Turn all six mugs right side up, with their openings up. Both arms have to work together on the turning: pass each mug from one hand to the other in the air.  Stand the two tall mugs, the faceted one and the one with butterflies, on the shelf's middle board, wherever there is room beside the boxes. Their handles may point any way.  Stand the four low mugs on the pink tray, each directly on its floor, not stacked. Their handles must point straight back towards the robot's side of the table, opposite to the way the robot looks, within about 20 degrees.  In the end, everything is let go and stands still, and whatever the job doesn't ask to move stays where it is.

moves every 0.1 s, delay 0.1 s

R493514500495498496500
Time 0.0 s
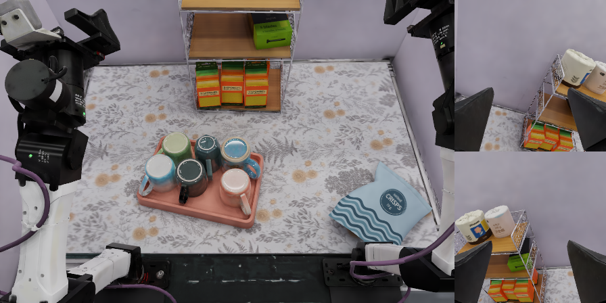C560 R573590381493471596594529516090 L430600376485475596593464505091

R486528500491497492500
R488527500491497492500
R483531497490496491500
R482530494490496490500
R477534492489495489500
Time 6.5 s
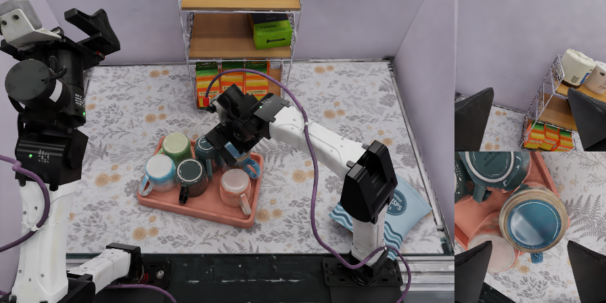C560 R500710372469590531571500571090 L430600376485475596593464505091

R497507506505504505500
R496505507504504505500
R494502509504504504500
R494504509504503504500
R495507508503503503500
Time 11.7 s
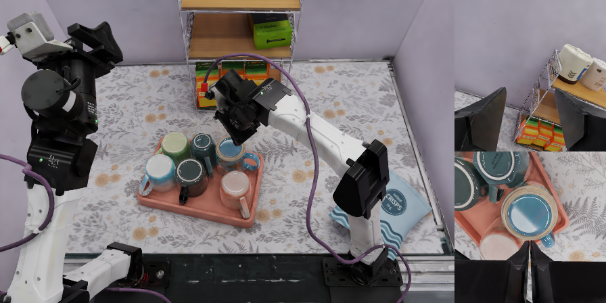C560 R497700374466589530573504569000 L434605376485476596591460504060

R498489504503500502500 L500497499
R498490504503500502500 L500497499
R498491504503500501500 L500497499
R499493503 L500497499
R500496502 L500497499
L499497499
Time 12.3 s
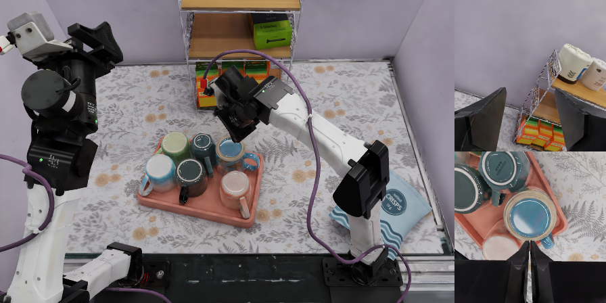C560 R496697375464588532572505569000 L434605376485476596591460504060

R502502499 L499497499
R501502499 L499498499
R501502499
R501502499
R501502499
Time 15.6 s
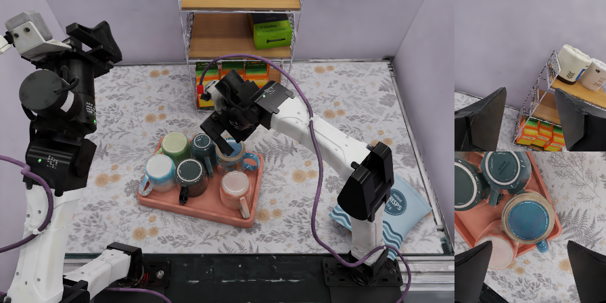C560 R496700375463586534565499576089 L434604375485475596591460504060

R495527503503500504500
R492515506505500506500
R493509506505500505500
R492508506504500504500
R491506507503500503500
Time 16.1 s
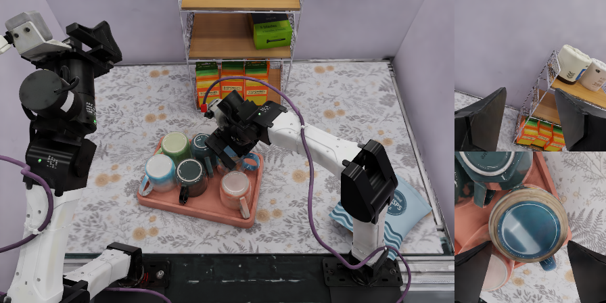C560 R497714374464587532565499576089 L434604375485475596591460504060

R491508507502500502500
R493511505
R494514504
R495518503
R496520503
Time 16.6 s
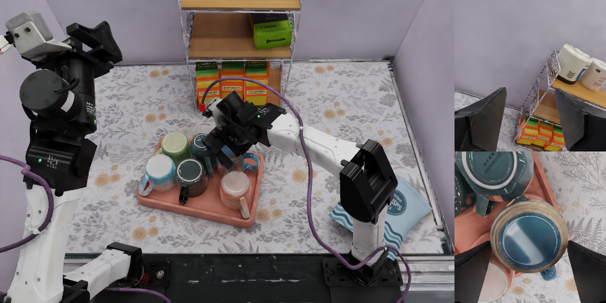C560 R495715376461585535565499576089 L434604375485476596591460504060

R496521502498501498500
R496520502498501498500
R497516502
R498513502
R499511501
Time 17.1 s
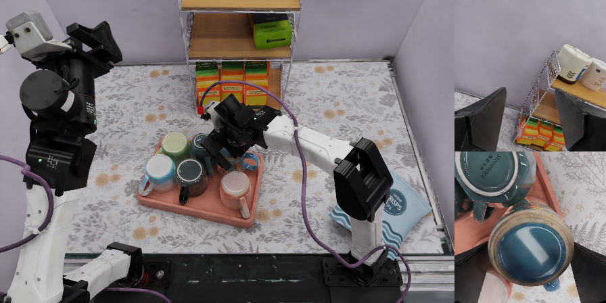C560 R494718376461585534565499576089 L434604375485476596591460504060

R499510501
R500511501
R500510501
R500507500
R500502500
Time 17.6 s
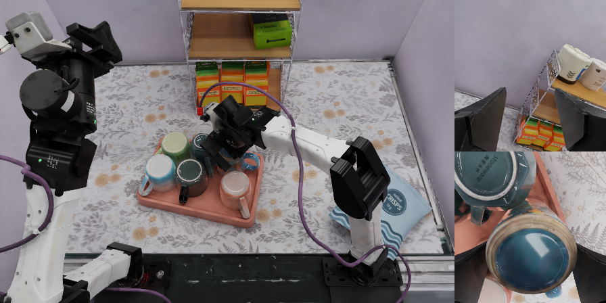C560 R494721376462586534565499576089 L434604375485476596591460504060

hold
hold
hold
R500499500500500500460
R500499500500500500460
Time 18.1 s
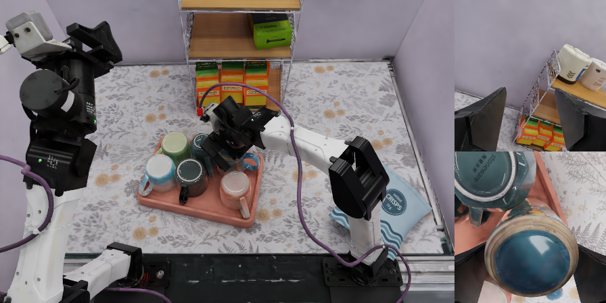C560 R494721376463586534566499575087 L434604375485476596591460504060

R500499500500499500460
R500499500500499500460
R500499500500499500460
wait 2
R502495498499499499490
R504492496498499498490
R505483496498500498490
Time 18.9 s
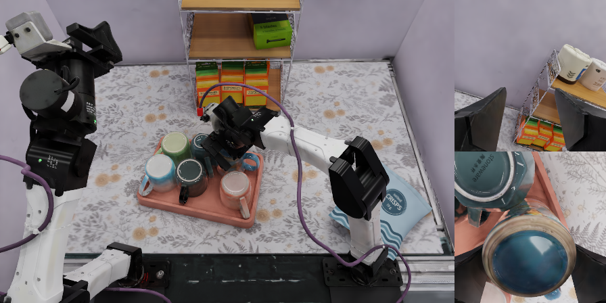C560 R494721376463586534566499575085 L434604375485476596591460504060

R505475496498500498490
R505461497498500498490
R502448499499500499490
R502441499
R498440501500500504490
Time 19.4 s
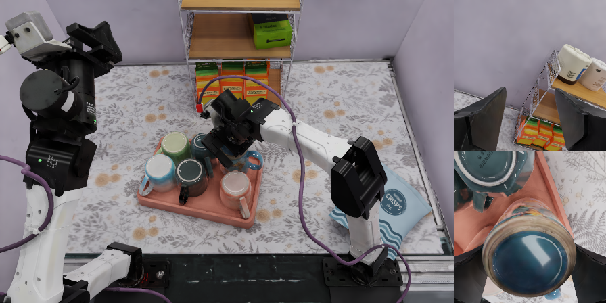C560 R496714375467590530566499575085 L434604375485476596591460504060

R495445501499501507490
R491447503498502510490
R491457502498502510490
R491459502494504515490
R491460502491506519490
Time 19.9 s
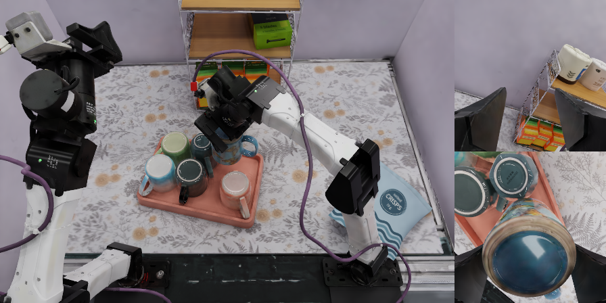C560 R492697376461587530566503575085 L434604375485476596591460504060

R487459507489508525490
R483458510490509529490
R480458510490509532490
R476455510490508534490
R475453510491508535490
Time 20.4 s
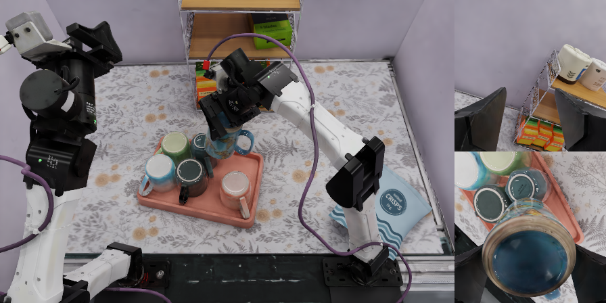C560 R490690379447581524571528565085 L434604375485476596591460504060

R477448508492507536490
R478444507493507536490
R480436506494506537490
R480427505496506538490 L503502500504501493500
R483428503500504533490 L503502500504501493500
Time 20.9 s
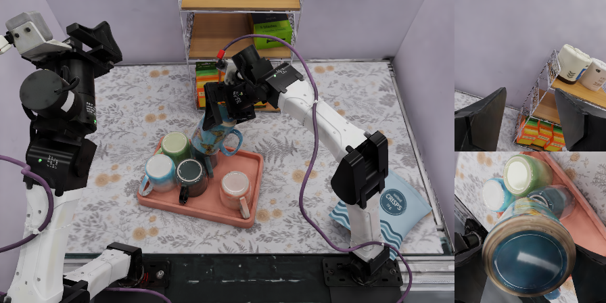C560 R485690383431569520569556546085 L434604375485475596591460504060

R485427502501503533490 L506503501508502488500
R485428501500503533490 L512507500512505482500
R486428502498504535490 L519516501515507477500
R487427504498505536490 L521524499515509475500
R488424505499506536490 L520523496515509474500
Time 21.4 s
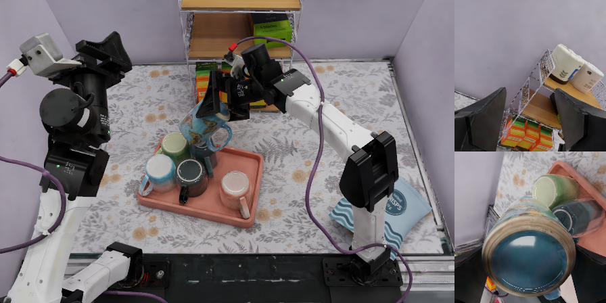C560 R481684386418554522558575532085 L437613377485472595585447497060

R491426502503503530490 L511508495513506480500
R494428499507500524490 L505494494511504486500
R497429497509498521490 L502487494509503489500
R497430496507500524490 L507505493509505486500
R497429497505502528490 L512525493508508483500
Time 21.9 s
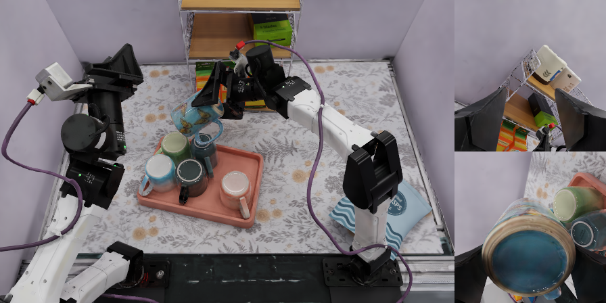C560 R477680389412541526546586520085 L441619375485464592573433486060

R498431497505502527490 L513529494506508485500
R498427499504503529490 L512527492507508483500
R499427498508501525490 L507508492507505486500
R500425498507502527490 L507515488508507484500
R502426498508502525490 L505512490507506485500
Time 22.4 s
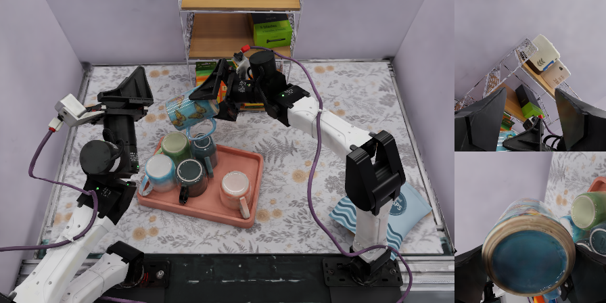C560 R475678390409529530533594509085 L445632373486462591560423477060

R501426498506504527490 L506525487507507484500
R501424498506505529490 L507530485507508483500
R502427498508504525490 L506521488506506487500
R504427498509504524490 L503514489505505488500
R503425498509505525490 L504513488506505487500
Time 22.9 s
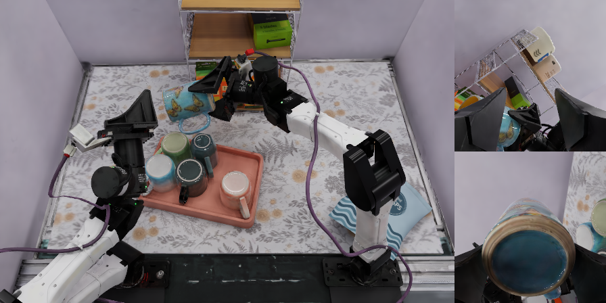C560 R473674392408518534519598500085 L447644369487459590546417469060

R502426498507506527490 L508526485505507486500
R502429497505506527490 L510534485504507487500
R501431496506505526490 L517525491503505490500
R502433496507505524490 L520512495502503494500
R503438496508504522490 L523504498502502496500
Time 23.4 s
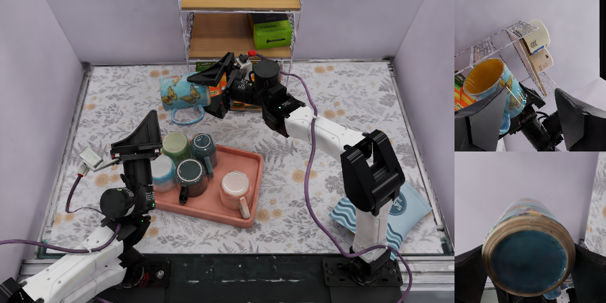C560 R472668394408505539503600494085 L451654364488457590532413463060

R504443497508504520490 L520507501500500500500
R505447497508504518490 L515506500500499501500
R505451497508504517490 L511505500
R505454496508503516490 L509503499
R505455496508503515490 L510505500499500502500
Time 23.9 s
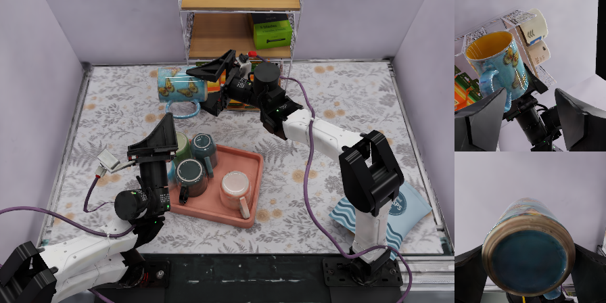C560 R471664394410498543493599491085 L459656364489457590530412462060

R505456496509502514490 L508505500498500503500
R503456497507503516490 L508505501498500503500
R500457497505504518490 L509506502498500504500
R498458498504504520490 L511507502498501504500
R500460497505504518490 L510507502498501504500
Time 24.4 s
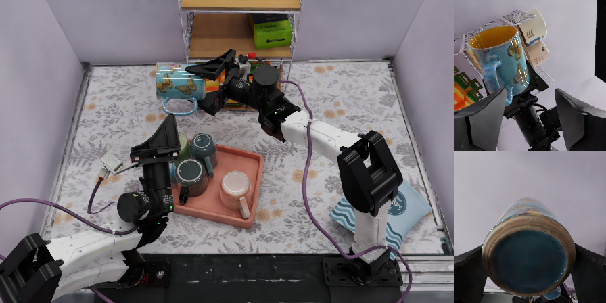C560 R470662394411494545487599489085 L460657364488457590529412462060

R504460497506503516490 L508505502498501504500
R508458498508503514490 L507505502498501504500
R510456498509503513490 L507505502498501504500
R509456497510502513490 L507505502498501504500
R509457497510502512490 L508505502498501504500
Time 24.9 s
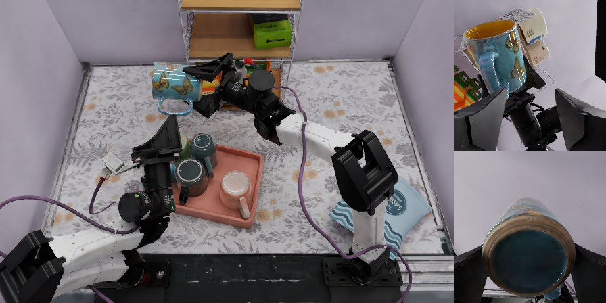C560 R468663395412492547483597485085 L461657364488457590529412462060

R509459496510502511490 L507505502498501504500
R508462496510501510490 L506505502498501504500
R507467496509501508490 L504503502499500503500
R506471495508500507490 L503502501
R504476495506500505490 L502500501
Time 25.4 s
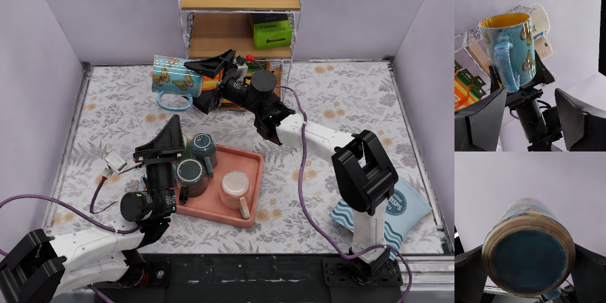C560 R469658395413484548477597489085 L462658364489458590531412463060

R503481496504500503490
R503485497503500502490 L500498500
R502488498 L500498499
R502491498 L500497499
R500496499 L500498499
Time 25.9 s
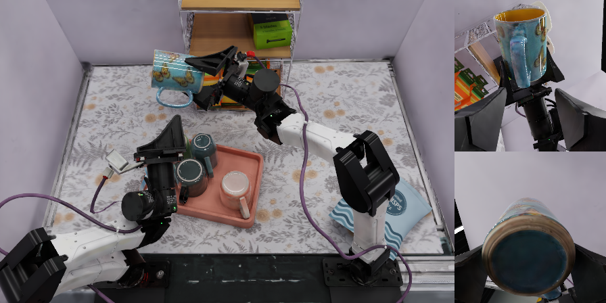C560 R469653394414479547473596494085 L462659364490459591532413464060

L500498499
R499504501 L500498499
R499505501 L500498499
R499505501 L500498499
R499505501 L500498499
R499505501 L500498500
R499505501 L500498500
R499505501 L500498500
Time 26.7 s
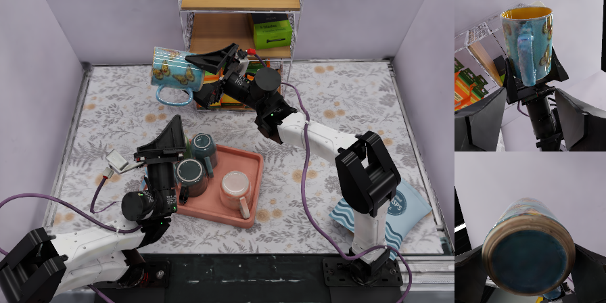C560 R470651393414478546472596495085 L463659364490459591533413464060

R499505501 L500498500
R499505501 L499498500
R499505501 L501495514500503498500
R499505501 L502493527499506497500
R499505501 L504492535498508496500
R499504501 L508497528497509498500
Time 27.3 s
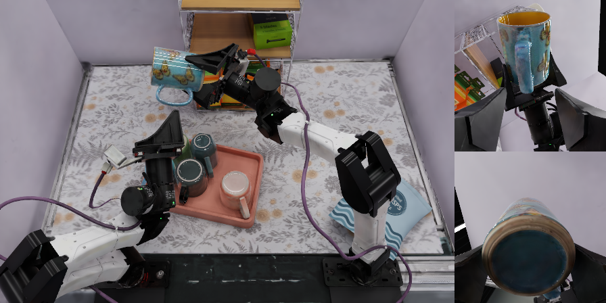C560 R470651393414478546472596495085 L461656368490457590530413462060

R499504501 L513502523496508499500
R500503501 L510502520497505500500
R500503501 L505498520
R500503501 L501496519
R499503500 L499495515499499499500
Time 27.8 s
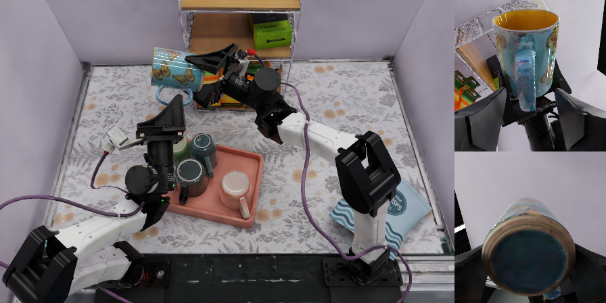C560 R470651393414478547473596494085 L463655376495459591528412462060

R499503500 L499495513
R499502500 L499496512
R500502501 L497497512
R500502501 L497497513
R500502501 L497498511
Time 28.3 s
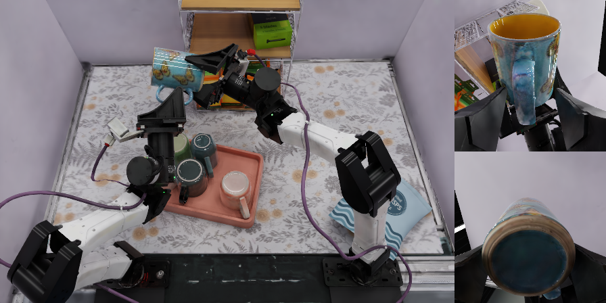C560 R470651393414478547473596494085 L464653380495458591528412461060

R499502500 L498499508
R499502500 L498500506
R499502500 L498500504
R500502501 L497499504
R500502501 L497499504499498498500
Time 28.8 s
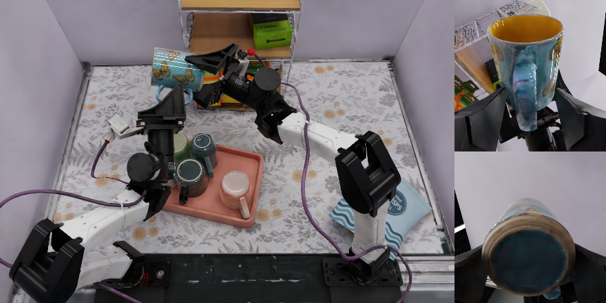C560 R470651393414478547473596494085 L464653381495459591528412462060

R500502501 L497499504
R499502500 L498501503
R499502500 L497502502
R499502500 L497502501
R500502501 L497501500
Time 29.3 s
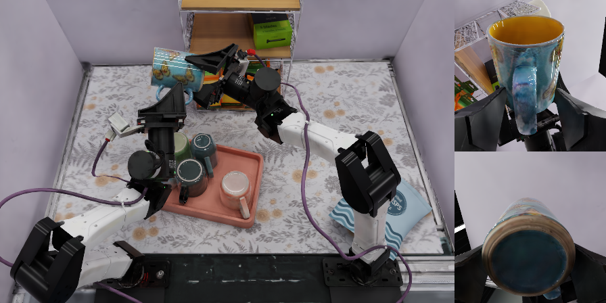C560 R470651393414478547473596494085 L464652382495459591527412462060

R500502501 L498500500
R500502501
hold
hold
hold
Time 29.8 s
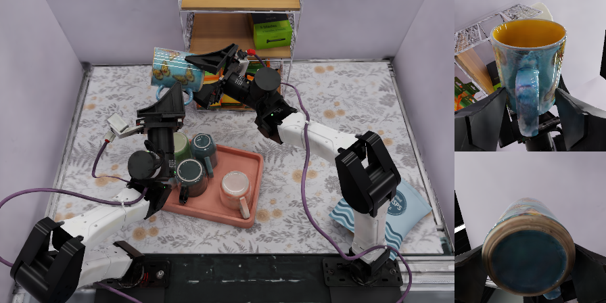C560 R470651393414478547473596494085 L463653382493460591527411463060

hold
L501500500500500500460
L501500500500500500460
L500500500500500500460
R498502497 L500498499501501500474
R498502497 L501497498501501500483
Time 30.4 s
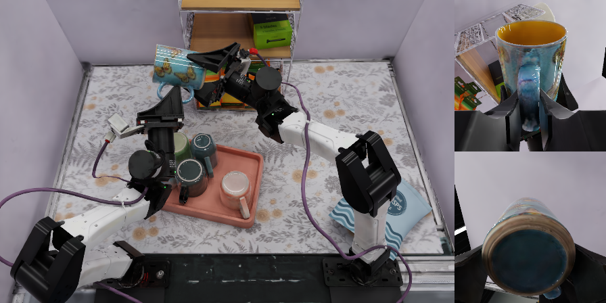C560 R471651395415478549472596495085 L463653383492461592527411464016

R498503497 L501497498501501501485
R498503497 L501497498501501501486
R498503498 L501497498501501501486
R498503498 L501497498
R498503498 L501497498
R498503498 L501497498
R498503498 L501497499
R498503498 L501497499
R499503498 L501498499
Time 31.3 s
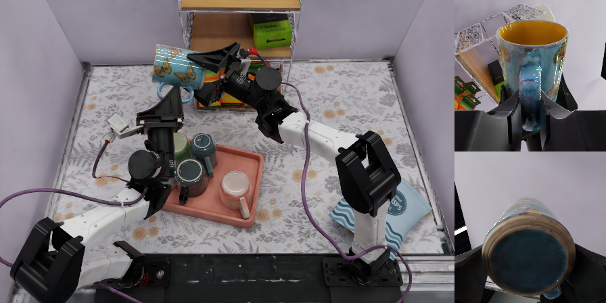C560 R470651395415478548472596495085 L463653382492461592527411464015

R499503499 L501498499
R499503499 L501498499
R499503499
R499504499
R499504499
R499504500
R499504500
R499504499499499499514
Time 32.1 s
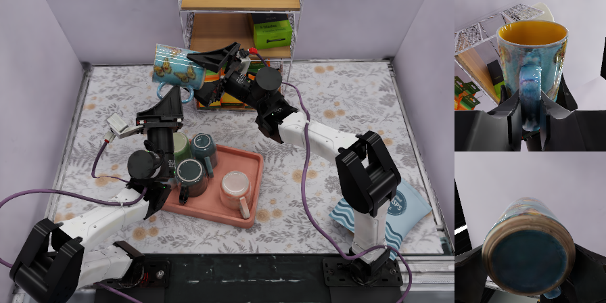C560 R471651394415477548471596495085 L463653382493461592527411464015

R500504499499499499506
R512504499500499500506
R526504503501502501500 L498497499502499497490
R540508506500508500500 L495494498503498494490
R550506507499513500500 L493490497504498492490
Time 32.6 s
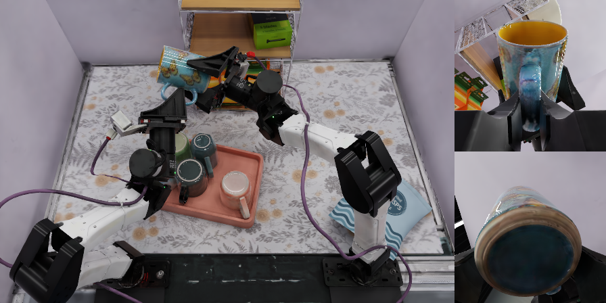C560 R471655392412479543474596493090 L465656383497463593534412466015

R553505508499517499500 L492487496505498491490
R547504506499523498500 L493486497506496497490
R541505505499528497500 L496488498506493504490
R538506504498533496500 L501495503504491514490
R537508502497536495500 L505500508501488521490
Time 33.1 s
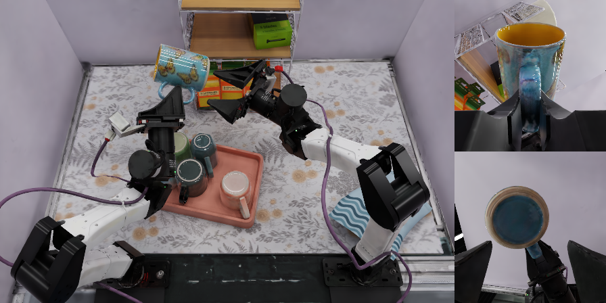C560 R487661389419485556477597493090 L463653383493459591534413464015

R536512500496538494500 L509502510500488525490
R538517500495539493500 L511500510501488526490
R540519502494540492500 L511496509502488526490
R542521503494540492500 L511495508502488526490
R543521502493540492500 L511495508502488526490
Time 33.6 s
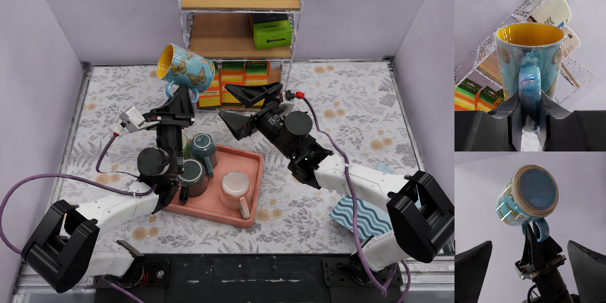C560 R494663381439491579480598496090 L467657387494459591561426471015

R545523501493540492500 L510495509502488527490
R544523498493538492500 L510497509501488527490
R543523496494537491500 L511498510501488527490
R540522494494534492500 L512499509501488527490
R537521492495532492500 L512499510501488528490
